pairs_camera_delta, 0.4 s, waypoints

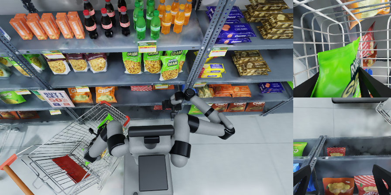R 175 89 1169, -3 50 86, -100 2 -5, 89. L -376 258 1422, 22 -67 71, 26 -66 -71, 46. Camera 1043, 1 -49 -87

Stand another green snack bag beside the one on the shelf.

L: position x=-8 y=+0 z=-16 rotation rx=+0.7 ry=-3.5 rz=+3.0 grip=-16
